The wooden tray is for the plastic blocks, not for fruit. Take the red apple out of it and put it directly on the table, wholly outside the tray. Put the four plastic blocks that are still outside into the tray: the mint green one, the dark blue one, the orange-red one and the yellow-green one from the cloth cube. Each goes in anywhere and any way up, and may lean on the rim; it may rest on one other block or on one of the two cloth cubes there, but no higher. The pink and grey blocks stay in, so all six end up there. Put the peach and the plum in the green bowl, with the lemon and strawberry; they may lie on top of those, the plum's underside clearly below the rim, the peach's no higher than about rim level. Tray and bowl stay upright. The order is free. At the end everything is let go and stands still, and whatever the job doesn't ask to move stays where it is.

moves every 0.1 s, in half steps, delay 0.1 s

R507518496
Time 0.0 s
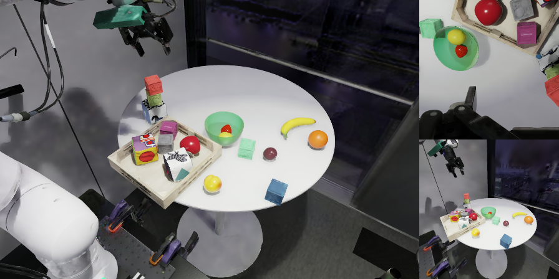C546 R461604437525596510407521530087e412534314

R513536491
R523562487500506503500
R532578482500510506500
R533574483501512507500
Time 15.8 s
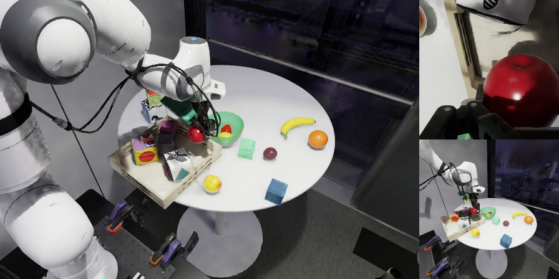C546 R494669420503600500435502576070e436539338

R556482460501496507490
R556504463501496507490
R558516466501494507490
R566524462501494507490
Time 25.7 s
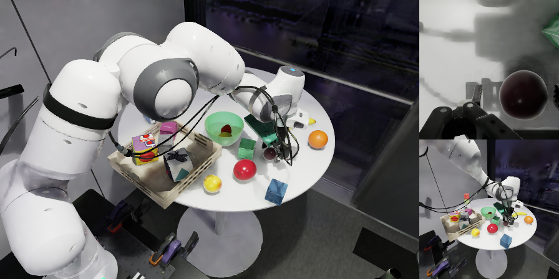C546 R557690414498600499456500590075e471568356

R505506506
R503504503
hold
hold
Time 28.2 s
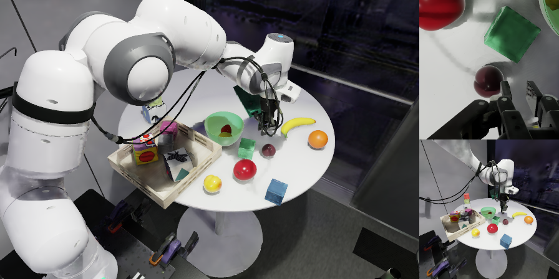C546 R546668426501600503477497597018e461557353

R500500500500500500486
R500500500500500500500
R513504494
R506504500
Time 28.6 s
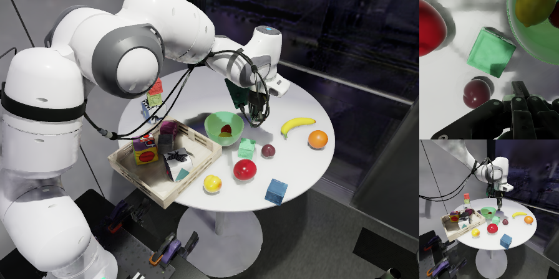C546 R540666429501600503483497598000e457554353

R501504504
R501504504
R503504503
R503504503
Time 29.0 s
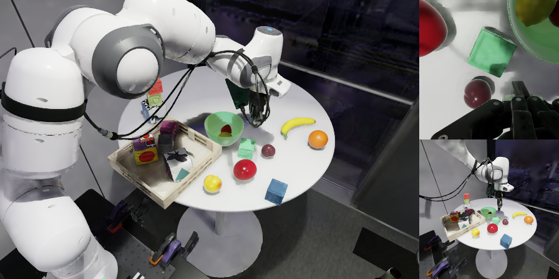C546 R541666429500600504484497599000e457554353

R504502502
R504502502
R504500502
R504500502
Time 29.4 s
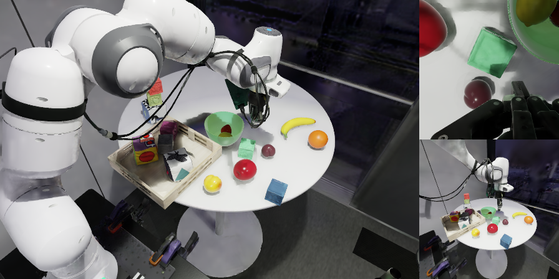C546 R541667429501600503484497599000e457554353

R503498503
R503498503
R503498503
hold
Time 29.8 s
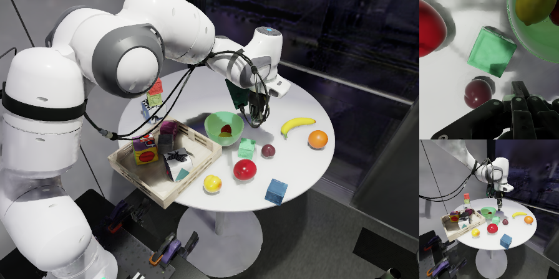C546 R541667429501600503485497599000e457555353

hold
hold
hold
hold
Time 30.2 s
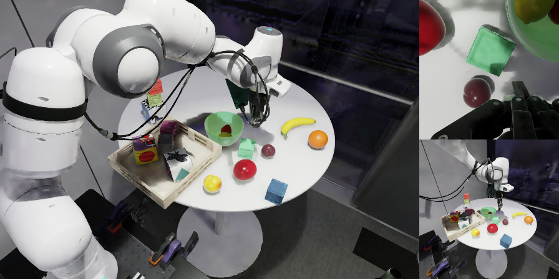C546 R541667429501600503485497599000e457555354

hold
R513508488499502501540
R527518479499504501540
R546532467496510501540
R556540460496514501540
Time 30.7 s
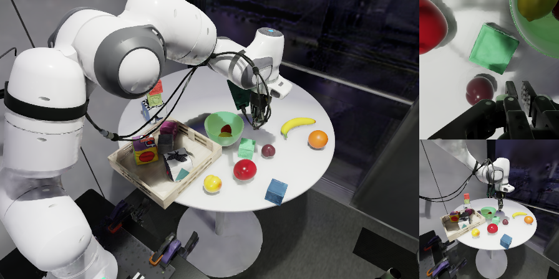C546 R542667428501600503486497599012e458555354

R548534470499512501540
R541536477499510501540
R532534485499510501536
R527532489500508500527
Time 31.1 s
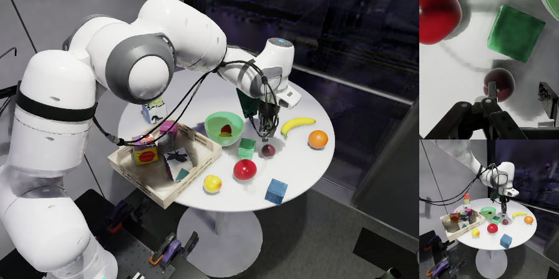C546 R550673422501600500492500600053e462559355

R524528491501508501518
R523524493501506501509
R522518494503506500500
R520516495
